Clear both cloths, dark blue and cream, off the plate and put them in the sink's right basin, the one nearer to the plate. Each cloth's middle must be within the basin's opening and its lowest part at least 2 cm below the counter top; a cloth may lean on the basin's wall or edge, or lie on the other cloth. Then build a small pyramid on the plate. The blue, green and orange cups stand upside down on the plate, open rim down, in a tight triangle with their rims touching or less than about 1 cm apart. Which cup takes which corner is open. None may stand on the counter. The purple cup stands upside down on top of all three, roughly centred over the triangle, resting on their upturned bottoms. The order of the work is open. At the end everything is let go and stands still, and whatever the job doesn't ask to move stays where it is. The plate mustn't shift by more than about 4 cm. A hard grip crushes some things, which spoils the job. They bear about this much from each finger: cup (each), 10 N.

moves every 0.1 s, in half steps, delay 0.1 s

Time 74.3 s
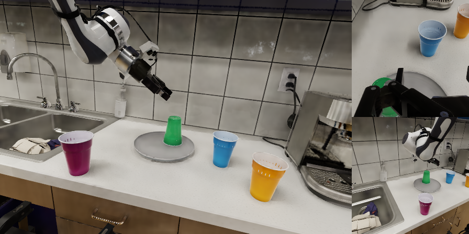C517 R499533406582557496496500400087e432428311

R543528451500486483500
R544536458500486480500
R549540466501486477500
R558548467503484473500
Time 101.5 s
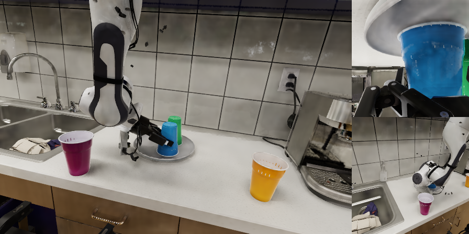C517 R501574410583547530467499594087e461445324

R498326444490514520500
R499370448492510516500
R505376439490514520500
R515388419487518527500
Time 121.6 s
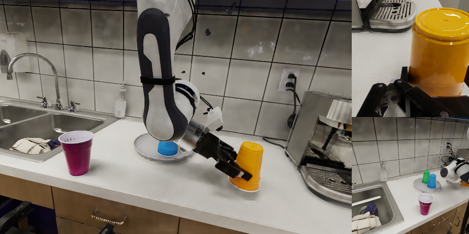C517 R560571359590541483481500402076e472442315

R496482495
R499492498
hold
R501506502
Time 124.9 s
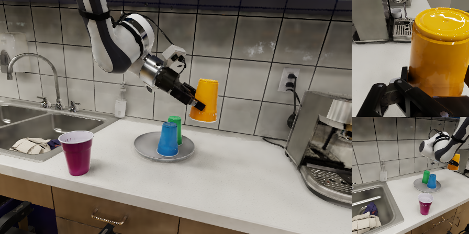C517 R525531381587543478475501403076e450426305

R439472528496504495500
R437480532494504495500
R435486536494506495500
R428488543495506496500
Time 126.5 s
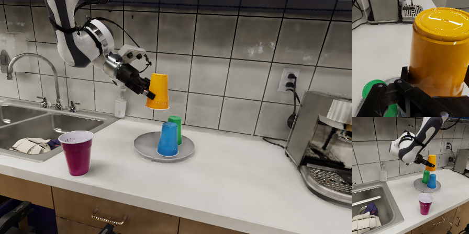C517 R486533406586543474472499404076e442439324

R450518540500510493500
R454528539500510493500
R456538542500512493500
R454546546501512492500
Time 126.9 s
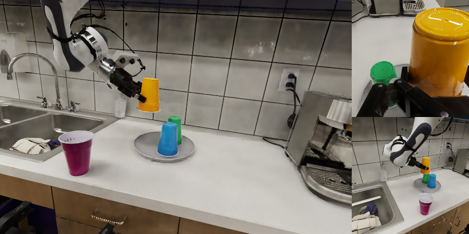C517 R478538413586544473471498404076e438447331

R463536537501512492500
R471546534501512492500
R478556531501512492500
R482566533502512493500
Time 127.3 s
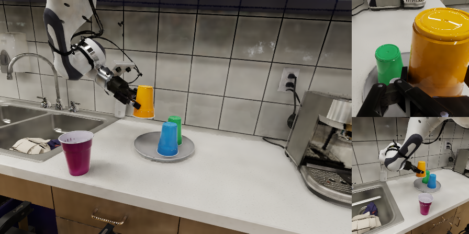C517 R473547419585543471469498405076e435457338

R486552525502510493500
R500554520501510492500
R512558513501508492500
R521564512501506492500
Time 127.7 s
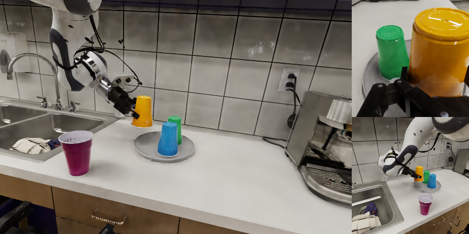C517 R472558422585543469467498406076e434468343

R518550511501506492500
R524548512504504492500
R527542513505502494500
R529536513505500494500
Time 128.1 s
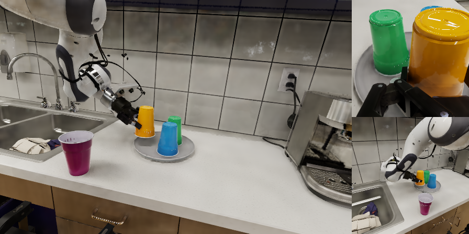C517 R474568422584542466464496407076e434476345

R528530511505500494500
R522516513505500494500
R521510512505498494500
R519506513507498492500
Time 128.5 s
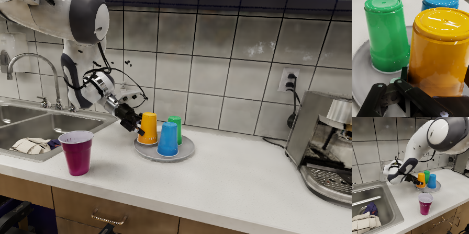C517 R478575421583543465463496407076e435480346

R518506511506498491500
R516502511504498492500
R516502511504498492500
R518502511505498494500
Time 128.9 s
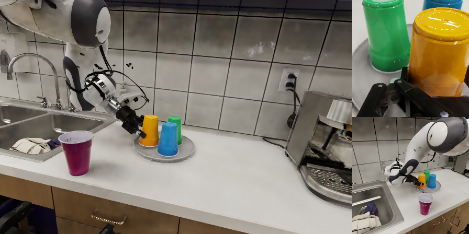C517 R480577421584542465463496407076e436481346

R518502511505498494500
R520502510505498494500
R516500511505498494500
R513500511505498494500
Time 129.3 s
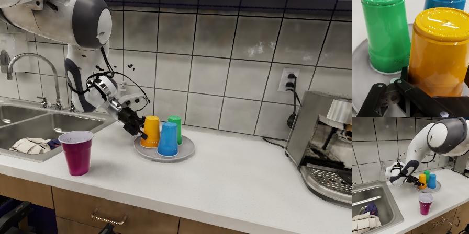C517 R481579421584542465463497407076e437482347

R510500510505498494500
R508500511505498494500
R507500510504496495500
R507500510504496495500
R506500508504498495500
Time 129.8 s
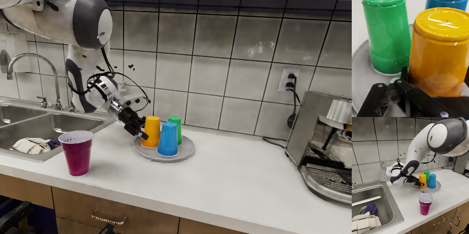C517 R482579421584542466463498407076e437482347

R504498505
R501498504
hold
hold
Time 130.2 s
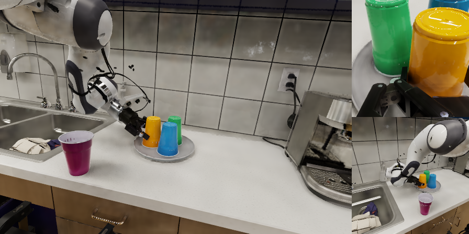C517 R483579422585541467464500407076e437483347

hold
hold
hold
hold
R499498498500500500511
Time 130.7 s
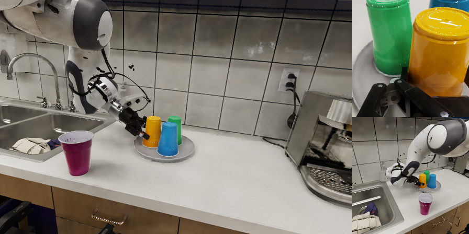C517 R483579422585541467464500407076e437483347

R499498498500500500511
R499498498500500500508
hold
hold
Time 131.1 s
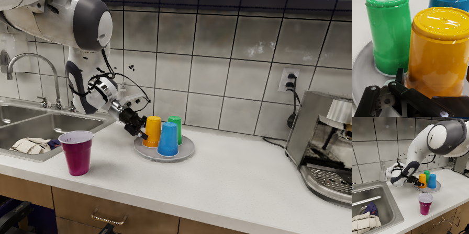C517 R483579422585541467464500407087e436483347

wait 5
R469460505
R439422512
R407390509499502498500
R387372501496506498500
R377376484493512498500
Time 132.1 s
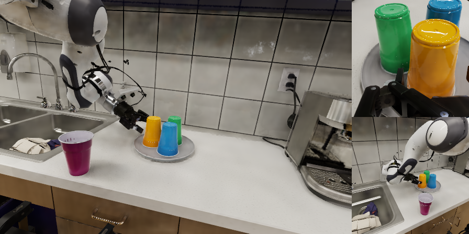C517 R475570425586540469465503406087e433480346

R374390471490516497500
R388416463490516497500
R403438460490514500500
R415452459490514500500
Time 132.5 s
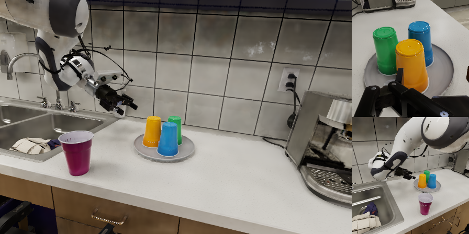C517 R458554423586537465461503408087e425477345

R441466467491514502500
R440470462494514502500
R434474457494516502500
R423474450494516499500
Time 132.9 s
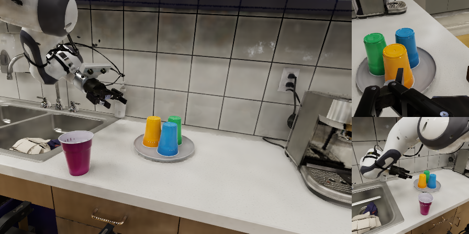C517 R446547418585534460457502410087e418477344

R434480457496514501500
R430488452496514498500
R428494446496516498500
R422496438496518498500
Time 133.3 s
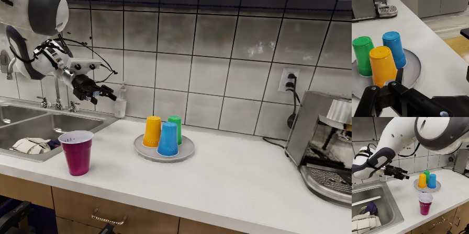C517 R437543413584532456454501411087e415477343

R435500449497516500500
R437508445496516498500
R438514436496518498500
R434522427495520496500
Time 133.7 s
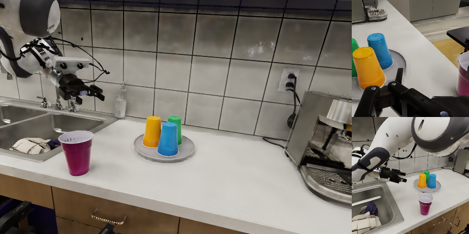C517 R426543405582530451449501414087e410478342

R446518440496516498500
R454530437495516496500e480514497
R460540432495518496500
R463548423495520494500
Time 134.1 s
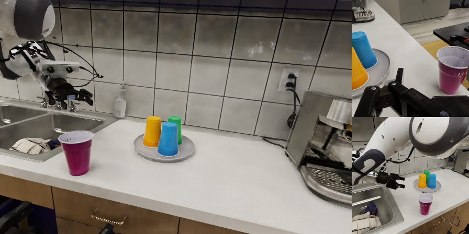C517 R418547397579528446444500417087e408480341

R477538435495516494500
R491544437494514492500
R500550440495512494500
R504556442495512494500
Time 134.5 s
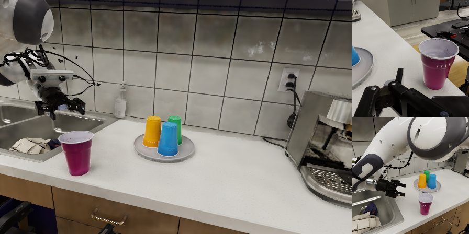C517 R414554389576526441439500421087e407482341

R508558447495512496500
R512552456497510500500
R514544465500506500500
R514536472
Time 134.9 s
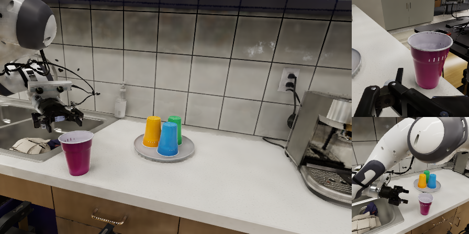C517 R415563382575522438436500423087e408484342

R511526474
R508522477
R506518478
R507516480500506503500
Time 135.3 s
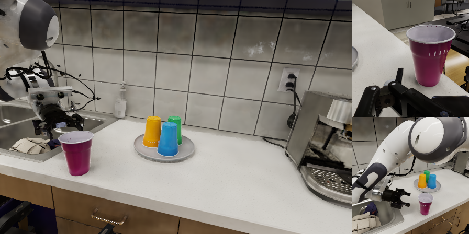C517 R417567380575522438436501423087e409484342

R507516480500506503500
R507516480500506503500
R506512481
R503508483
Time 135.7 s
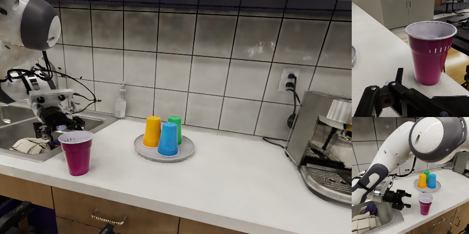C517 R418569379575522438436500423087e409484343

R501504484
R501502487
R501502487
R501502487
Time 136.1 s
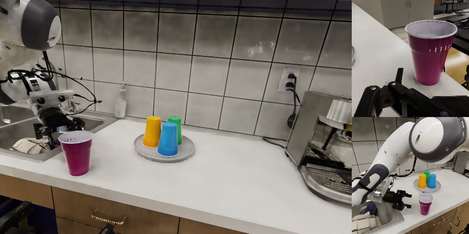C517 R418570379575522437436500423087e410484343

R502500489
R502498493
R502494496
R502494499
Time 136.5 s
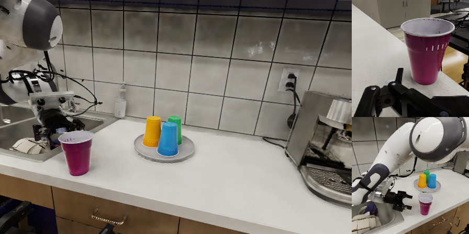C517 R418571377573523436434499425087e410484343

R500494500
R500496500
hold
hold
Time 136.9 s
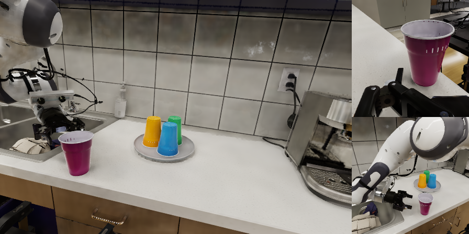C517 R418570377573523436434500425087e411483343

hold
R514516489
R531530477
R545534467
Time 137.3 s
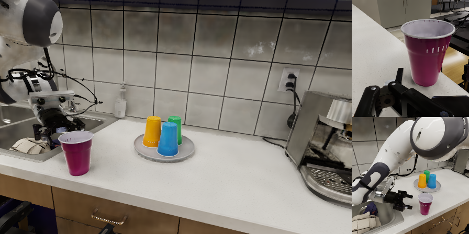C517 R419571377573523436434500425087e411482343

R552530459
R539516469
R536504471
R531496475
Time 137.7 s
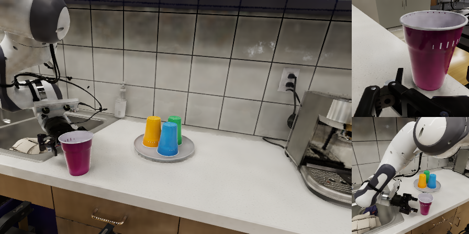C517 R425576372573522435434500425087e415480343

R528494474
R520494480
R518494484
R515494487
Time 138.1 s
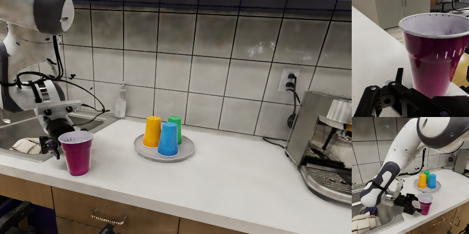C517 R429576368573522435434500425087e417476343

R515496487
R516496488
R516498488
R514498489
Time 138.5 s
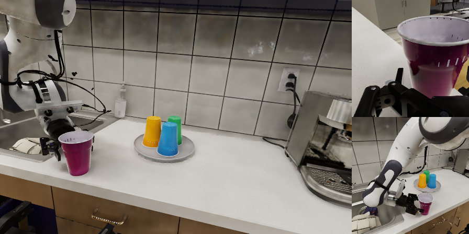C517 R431576366573522435434500425087e419473343

R512498493
R508498497
R504498502
R501498504
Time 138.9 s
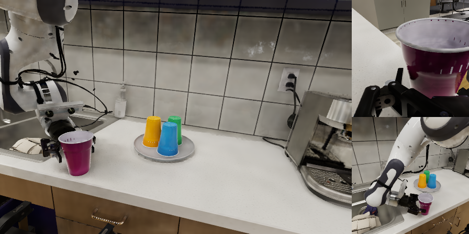C517 R433576364573522435433500425087e420472342

R499498506
R499498506
R499498506
R501500504
R501500504
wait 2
R501500502500498500489
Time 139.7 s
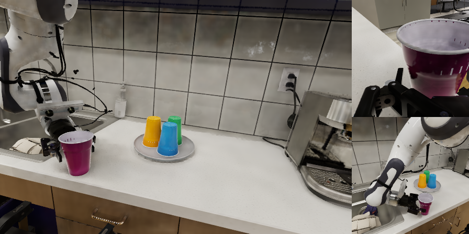C517 R433576365573523436434500425087e420471342

R501500502500500500489
R500500500499500498492
hold
hold
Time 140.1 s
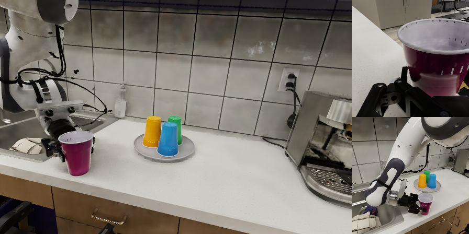C517 R433576365573523436434500425076e420471342

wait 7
R500452500
R500404500
R500398503
R500408503
R530442507504500509500
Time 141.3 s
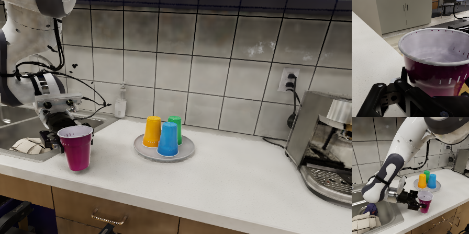C517 R433568365574520436434501425076e420468341

R559472513505500514500
R567492513505500514500
R577504520505500514500
R574506523505500514500
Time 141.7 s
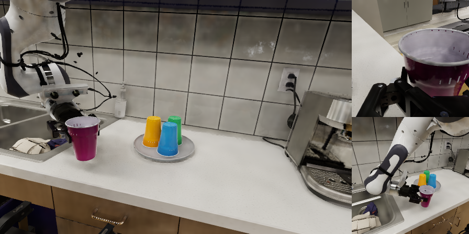C517 R439561368573524436434502425076e424461339

R567506523505498514500
R553504521504498512500
R545502517503496510500
R538500514503496510500
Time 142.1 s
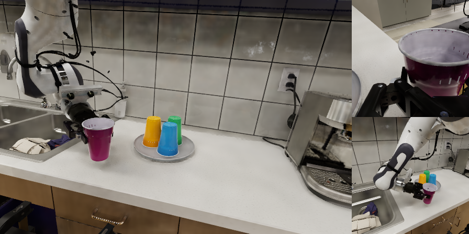C517 R448563371572527436433501426076e429460339

R533500515504496509500
R531498512504496509500
R530498510503496508500
R530498510502496509500
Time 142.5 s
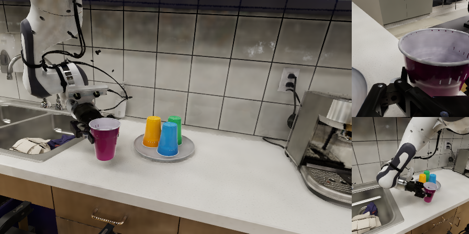C517 R451563373571529436433501426076e431460339

R527498510502496509500
R527500510502496509500
R523498508503496508500
R516498505503496508500
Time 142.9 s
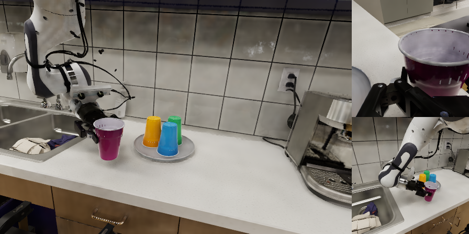C517 R454563374571530437433501425076e432460339

R512498503502498506500
R511496502500496507500
R511496502500496507500
R510496503502498506500
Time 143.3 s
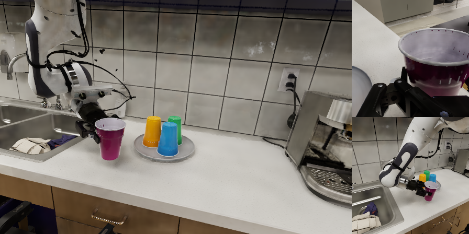C517 R455564374571530437433501425076e432460339

R510496503
R506496501
hold
R498500497
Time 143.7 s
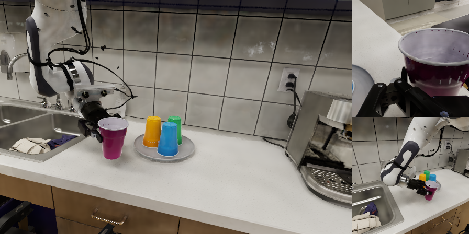C517 R456563375571532438434500425076e433458338

R495502496
R496502498
R494502499
R496502501
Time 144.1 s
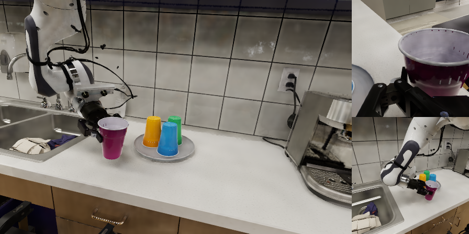C517 R456563375572533438435500424076e432457338

R497502500
hold
hold
hold
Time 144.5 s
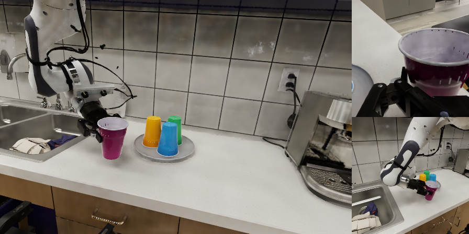C517 R456563375571532438434500424076e432457338

R497502502531514472500
R497502502564530445500
R497500502589540422500
R497498502602546412500
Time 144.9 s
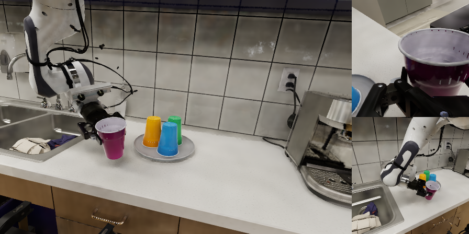C517 R456563374571533438430523432076e431457338

R497496502606548407500
R497496502607548406500
R498496501609548405500
R500498500609550405500
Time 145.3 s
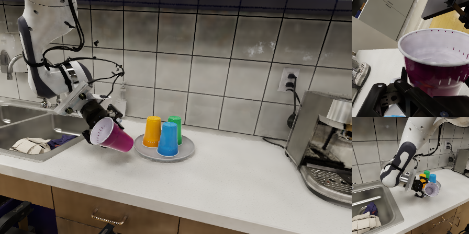C517 R456563375571533438444579477076e426456337

R500498497609550405500
R500498497609550405500
R499498496609550405500
R501500494607550406500
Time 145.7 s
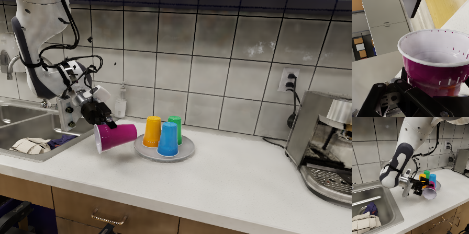C517 R456563376571533438490592538076e421456336

R500500493607548406500
R501500492606548404500e454502489
R502502489606550404500e453504487
R502504489606550404500
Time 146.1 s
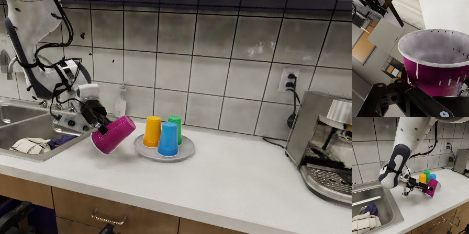C517 R456562376571534438542550576076e415456334

R500524490572534432500
R500544493540520460500
R499560496516510481500
R500564497506506488500e474554519
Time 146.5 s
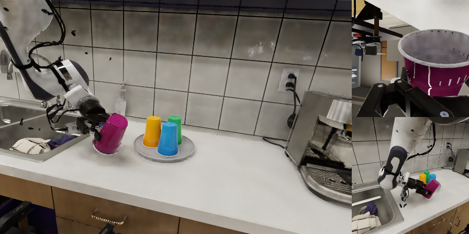C517 R454564376571535439564504577076e410457333

R503554500501502492500e473554517
R498544507500502493500
R493538510498500494500
R491534512
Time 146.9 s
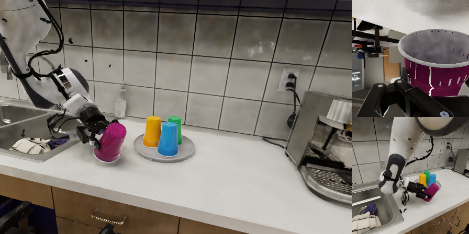C517 R454570375571534439565500576076e407461334

R497530510
R497526510
R494524509e480542510
R491522512e477544509
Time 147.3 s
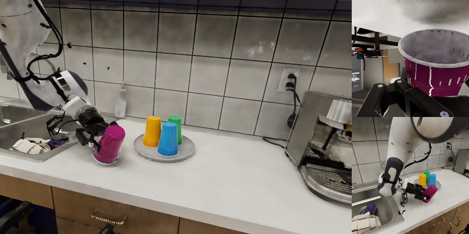C517 R453572377572535439565500576076e405464335

R493520510
R496518508493500498500
R501518504492500499500
R506514501492500499500
